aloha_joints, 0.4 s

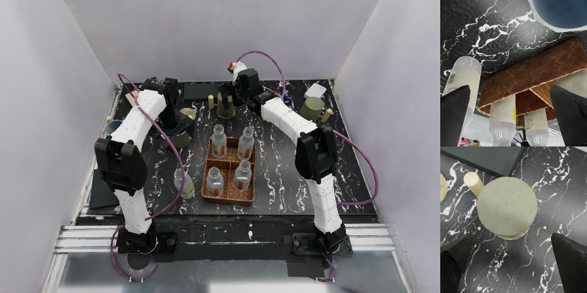R joints 29 130 114 -15 1 1, 559 -1 145, 76 40 -52, 46 -89 0, 90. L joints -14 111 106 -85 -1 -63, 332 200 145, -2 1 -100, 76 -65 -2, 90. Camera -98 44 853, 50 1 -86, 1 -100 -1
[-0.236, 1.945, 1.842, -1.481, -0.020, -1.094, 0.99, 0.510, 2.273, 1.985, -0.255, 0.010, 0.022, 0.99]

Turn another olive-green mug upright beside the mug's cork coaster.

[-0.236, 1.950, 1.843, -1.481, -0.015, -1.094, 1.00, 0.518, 2.333, 2.038, -0.246, 0.020, 0.029, 0.99]
